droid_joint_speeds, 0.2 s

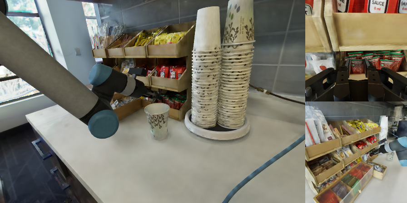R joints -203 -63 121 -204 -78 -11, 680 -84 87, 83 -12 -54, -12 -99 4, 26. Camera 208 -516 327, 66 65 -38, 67 -74 -10

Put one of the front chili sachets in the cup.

[-0.06, 0.10, 0.15, -0.70, 0.13, 0.10, 0.69]
